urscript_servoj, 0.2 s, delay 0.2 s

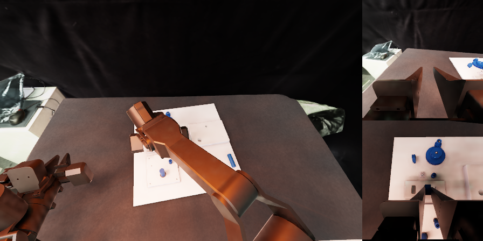R joints 38 126 101 -40 14 26, 437 41 61, 48 7 -87, 15 -99 0, 9. L joints 10 63 19 26 -1 0, 340 313 138, 93 18 -31, 19 -98 0, 23. Camera 164 -24 556, 59 -2 -81, -2 -100 1
servoj([0.6662, 2.1926, 1.7700, -0.6966, 0.2390, 0.4587]) # right
rq_move(229) # right
servoj([0.1762, 1.0993, 0.3256, 0.4596, -0.0097, 0.0032]) # left
rq_move(187) # left

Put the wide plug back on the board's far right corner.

servoj([0.5991, 2.2142, 1.8073, -0.6997, 0.2108, 0.3992]) # right
rq_move(250) # right
